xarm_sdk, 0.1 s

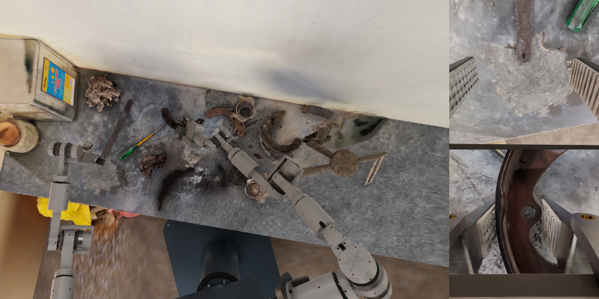R 614 11 32, 47 35 -81, 82 -53 24, 34. L 571 382 112, 1 0 -100, -65 -76 -1, 78. Camera 318 -123 1488, 10 -2 -99, -26 -97 -1
right.set_servo_cartesian([614.3, 10.6, 32.1, 163.4, -32.2, 66.2])
right.set_gripper_position(363)
left.set_servo_cartesian([571.0, 382.3, 111.7, -179.5, -0.2, -40.6])
left.set_gripper_position(822)

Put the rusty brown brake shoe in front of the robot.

right.set_servo_cartesian([613.9, 10.8, 27.8, 163.5, -32.1, 66.0])
right.set_gripper_position(0)
left.set_servo_cartesian([571.0, 382.3, 111.6, -179.5, -0.2, -40.6])
left.set_gripper_position(849)
